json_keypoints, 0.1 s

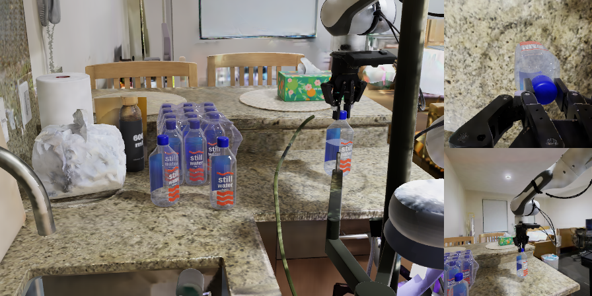R 457 -27 200, -1 1 -100, 2 100 1, 30. Camera -588 851 547, 85 -42 -32, -44 -90 0
{"arm": {"points": [458.5, -27.5, 319.7, 456.7, -51.4, 199.5, 457.9, -1.7, 199.9]}}

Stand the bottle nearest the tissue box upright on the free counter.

{"arm": {"points": [442.5, -64.0, 327.7, 441.5, -74.1, 207.7, 441.7, -54.1, 207.7]}}
